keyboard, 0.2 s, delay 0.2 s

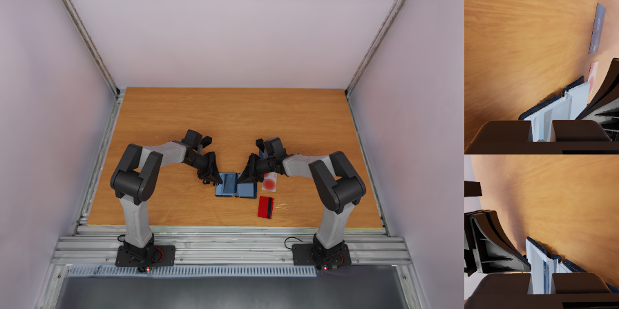R 34 913 407, -82 57 6, 57 82 -6, 0. L -41 929 413, 74 67 -7, 67 -74 -3, 0. Camera 947, 1 86 50, 100 -1 0

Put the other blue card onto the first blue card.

R> d6 r1 s2 k1 l4 z15
